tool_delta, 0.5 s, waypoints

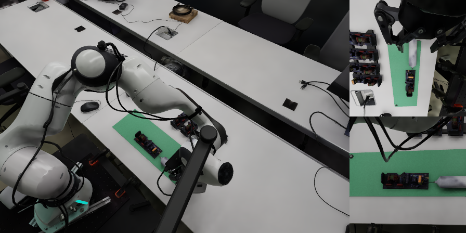R 7 858 324, -43 81 39, -68 -1 -74, 87. Camera 977, 0 82 57, 100 0 0

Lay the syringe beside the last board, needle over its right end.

R503499501500502499499
